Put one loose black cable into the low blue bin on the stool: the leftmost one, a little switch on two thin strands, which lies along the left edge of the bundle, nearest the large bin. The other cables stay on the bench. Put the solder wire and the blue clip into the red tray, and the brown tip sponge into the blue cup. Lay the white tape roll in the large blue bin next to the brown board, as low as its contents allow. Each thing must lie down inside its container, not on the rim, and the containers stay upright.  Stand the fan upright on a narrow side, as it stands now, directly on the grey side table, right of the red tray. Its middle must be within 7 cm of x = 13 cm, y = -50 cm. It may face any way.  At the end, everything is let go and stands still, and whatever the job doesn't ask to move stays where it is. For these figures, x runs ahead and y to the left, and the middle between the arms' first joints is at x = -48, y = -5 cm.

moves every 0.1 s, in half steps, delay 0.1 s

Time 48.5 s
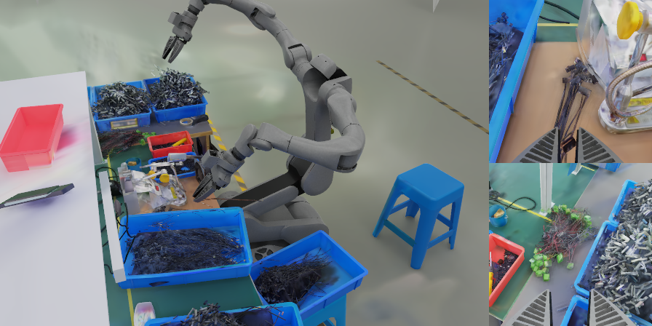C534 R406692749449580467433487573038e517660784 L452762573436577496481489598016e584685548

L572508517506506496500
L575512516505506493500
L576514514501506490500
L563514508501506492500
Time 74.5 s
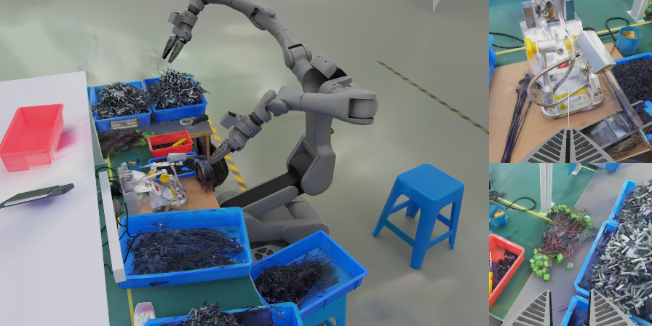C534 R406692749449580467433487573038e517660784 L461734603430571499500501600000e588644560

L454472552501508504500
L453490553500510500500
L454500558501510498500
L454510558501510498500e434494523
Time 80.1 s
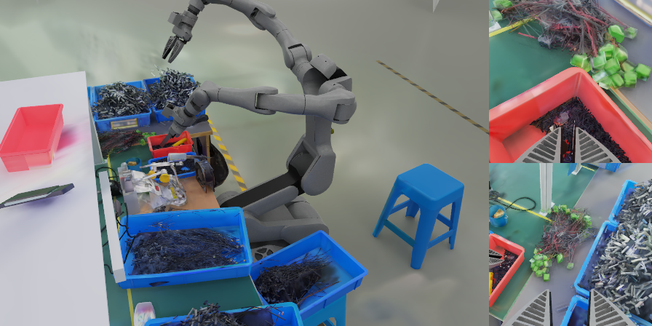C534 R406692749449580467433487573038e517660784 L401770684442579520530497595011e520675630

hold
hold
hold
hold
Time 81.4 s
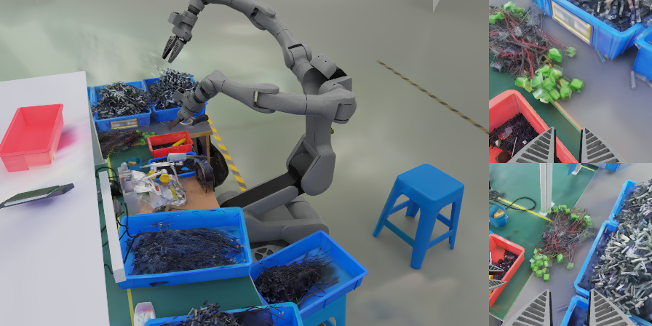C534 R406692749449580467433487573038e517660784 L411758704441575530543498590028e520670624

L523504568507512511517
L527508567507514511525
L527508561507514511517
L533508563509516512524e493536478
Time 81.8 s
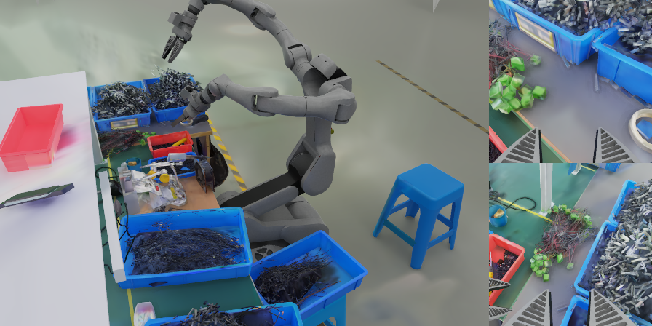C534 R406692749449580467433487573038e517660784 L417759719438568539553499585063e519675622

L534508561510516512517e492544476
L536516560510516512525
L536516560510516512518
L523508536508510507509
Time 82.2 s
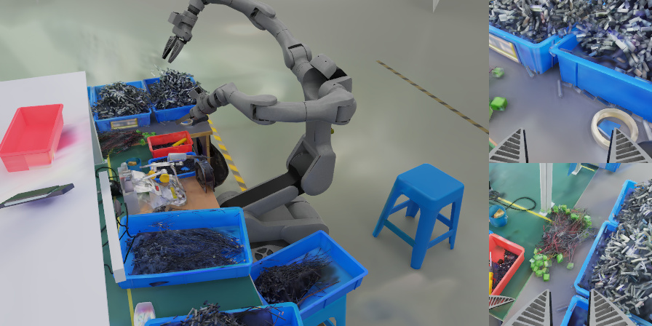C534 R406692749449580467433487573038e517660784 L424761732438560550563500578094e518681619

L518508532508508507500
L514510533507508509500
L519514536508508507500
L511506523505504504500e499528496
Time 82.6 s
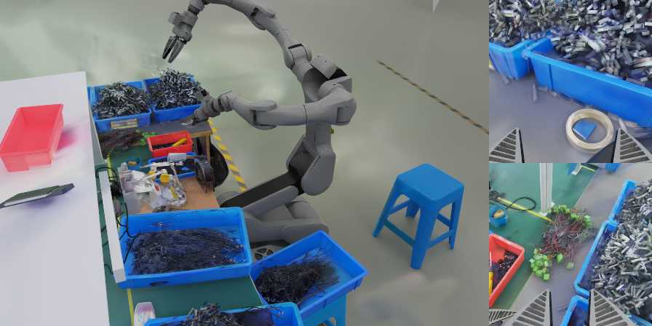C534 R406692749449580467433487573038e517660784 L427764738438554556567500574095e518686619

L506510519503504503500e500526500
L503518516
L501518515504502501500
L498508516
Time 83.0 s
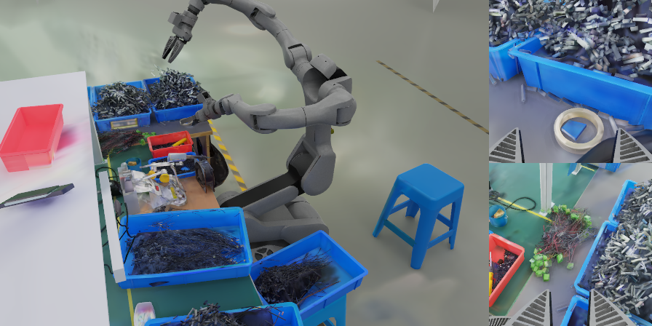C534 R406692749449580467433487573038e517660784 L428766741438552559569500572095e518690619

L499508510
L499504510501502503500
L499504510
L499504510504502501500
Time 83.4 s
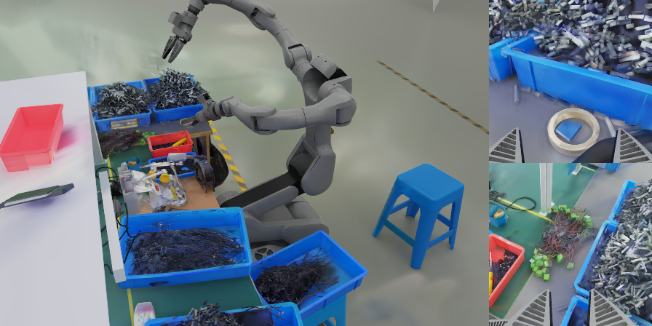C534 R406692749449580467433487573038e517660784 L428768743438552560570501572095e518692621

L498504512
L498502506
L499498504
L497496501
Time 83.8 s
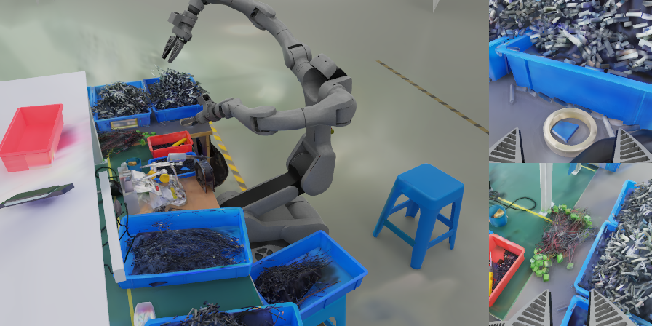C534 R406692749449580467433487573038e517660784 L428769744439551561570500571095e518693621

L497496501
L497496501
L497496501
hold
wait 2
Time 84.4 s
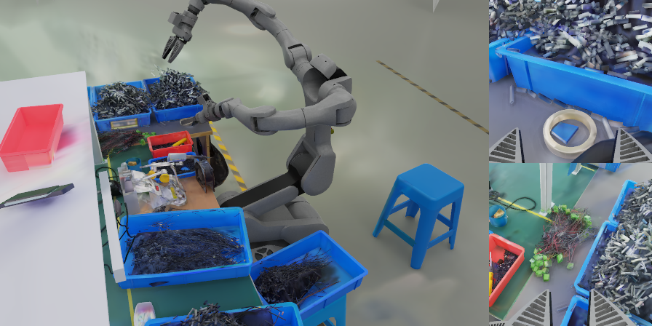C534 R406692749449580467433487573038e517660784 L428769744439550561570499571095e518693623

L486512514
L475522527
L475526534
L479524535
L484520528
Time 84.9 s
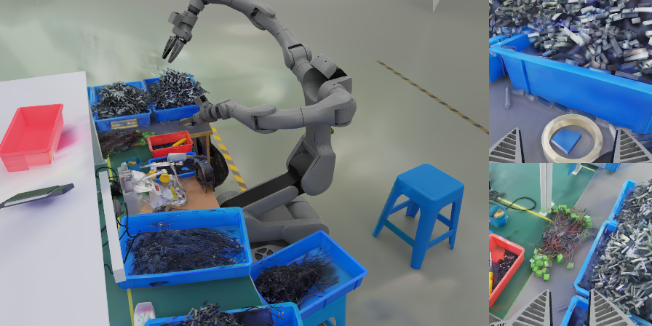C534 R406692749449580467433487573038e517660784 L423773748438550561570500571095e519695629

L487514523e508524532
L493508513500500500495e505518515
L506514502499500497495
L506508500498500499490
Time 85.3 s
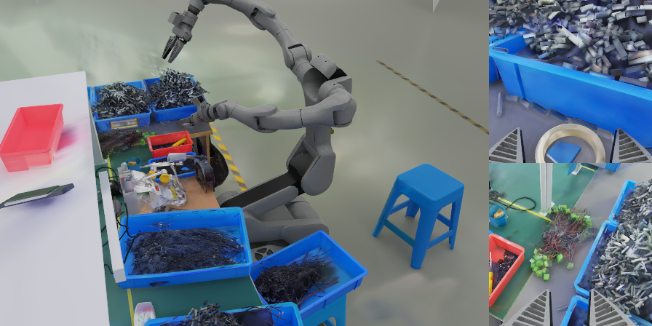C534 R406692749449580467433487573038e517660784 L420774752438550561570500571089e520698635

L504506499498500499490
L501506496498500499490
L501506498498500499490
L501504498500500500490
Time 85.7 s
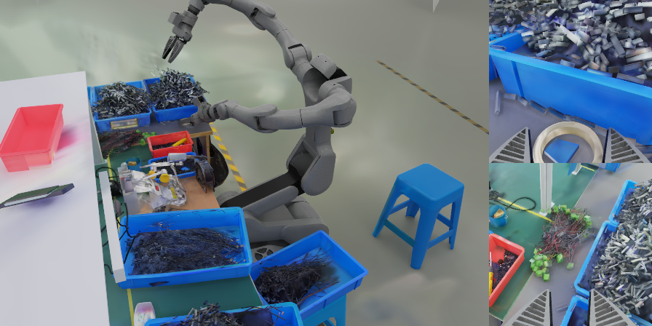C534 R406692749449580467433487573038e517660784 L420775752438550561570500571071e520698635

L501502498500500500490
L501502498500500500490
L501502498500500500490
L500502500500500500505
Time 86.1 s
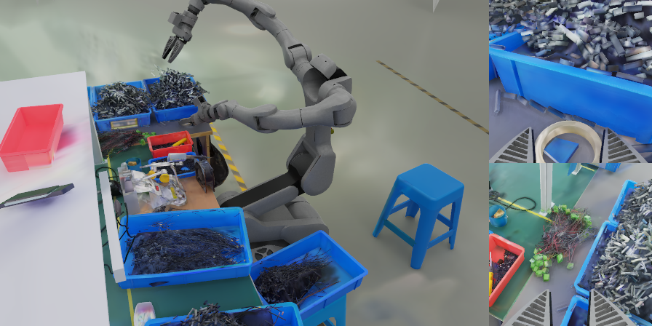C534 R406692749449580467433487573038e517660784 L421775752438550561570500571070e520698635

hold
L503500491
L507498481
L509498469
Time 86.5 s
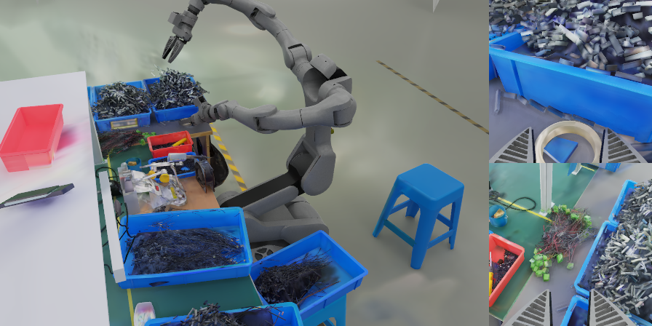C534 R406692749449580467433487573038e517660784 L421774751438550561570500571069e520699633

L508502460
L507502456
L508504454
L509506452499498497505e498514446
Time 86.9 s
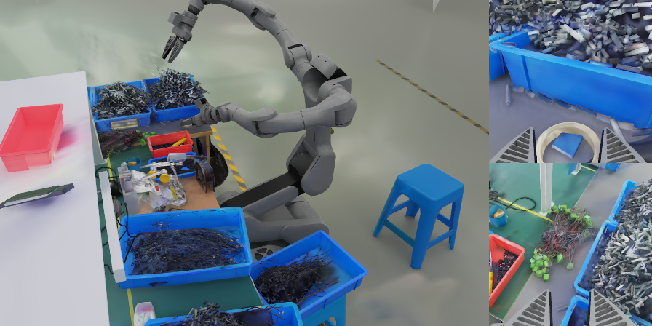C534 R406692749449580467433487573038e517660784 L424773745438549562571500571066e518699624

L509508452e500516447
L507472469499498497505
L504434482
L498442493
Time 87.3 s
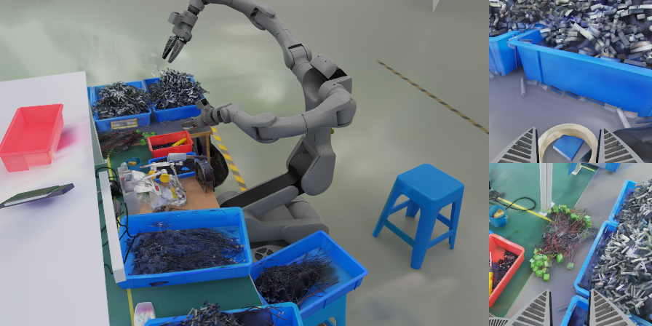C534 R406692749449580467433487573038e517660784 L426768739439550561570499571059e518698616

L494472498
L499494497
L500500500
hold
hold
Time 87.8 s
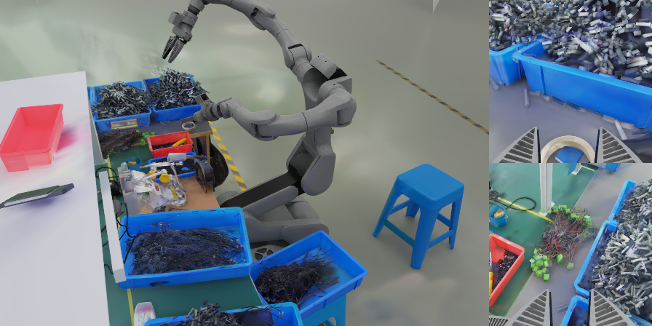C534 R406692749449580467433487573038e517660784 L426766739439550561570500571059e518696615

L497496501
L498496499
L498496499
L499496502
L499496502
L503502510499504497518
L507504515497506497518
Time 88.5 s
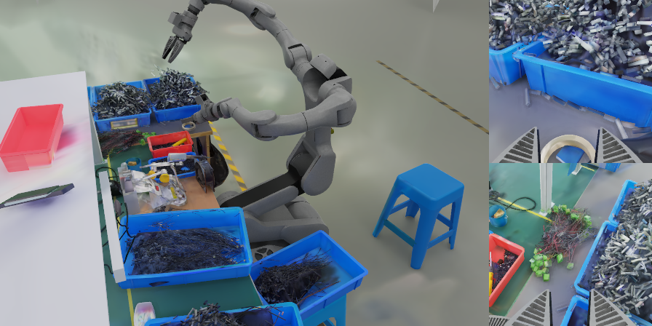C534 R406692749449580467433487573038e517660784 L425766739439550561570499571067e518695616

L509506516497506497510
L507504511
L506506508496504499520
L507508509496506499520
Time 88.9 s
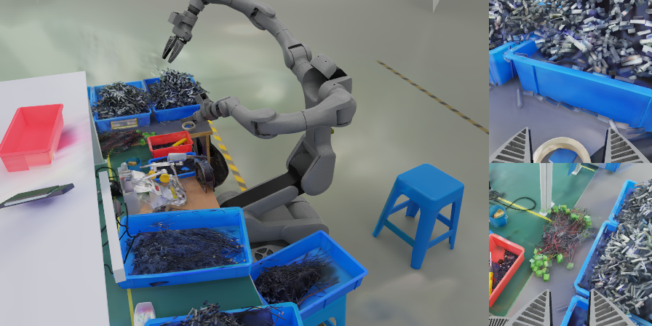C534 R406692749449580467433487573038e517660784 L426766741441552562572500569084e518694618

L507506511497506497511
L506506508
L507506511496504499500
L507506509
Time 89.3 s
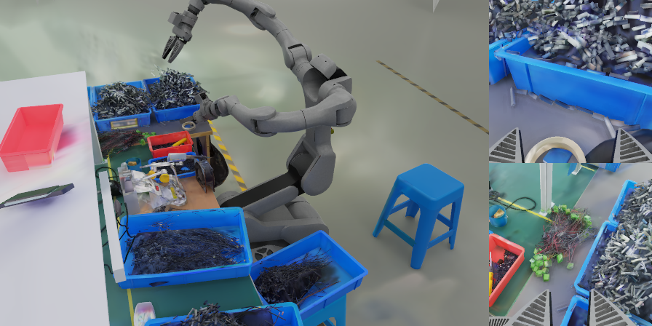C534 R406692749449580467433487573038e517660784 L427767743443554563574500567095e518693620

L505504504
L504502501
hold
hold
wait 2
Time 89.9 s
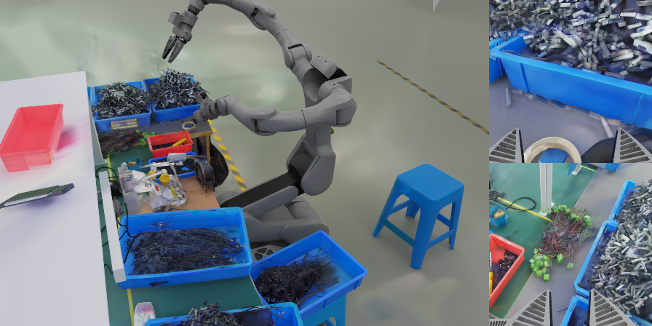C534 R406692749449580467433487573038e517660784 L428768744444554563575500567095e518693620

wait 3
L507502487497490497500
L512502472494480494500
L516500472494478492500
L514502473496480494500
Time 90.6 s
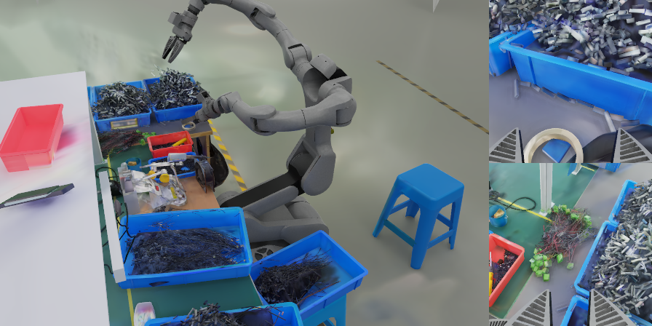C534 R406692749449580467433487573038e517660784 L429767740440558555567500574095e518693620

L512504479498484495500
L508504490499492497500
L506502489499492497500
L506502489497492497500
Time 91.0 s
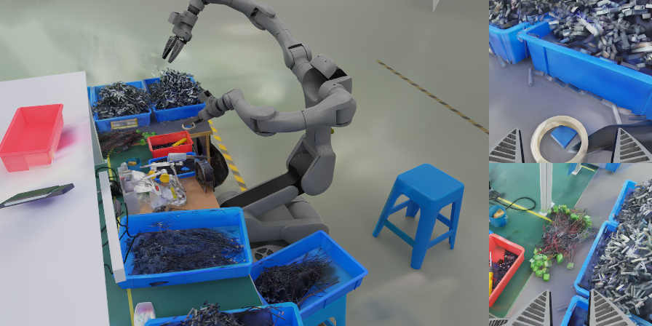C534 R406692749449580467433487573038e517660784 L431768736437560548561500579095e518693620

L508502490497492497500
L509502493499492497500e501512503
L509500493499492497500
L511504493499492496500
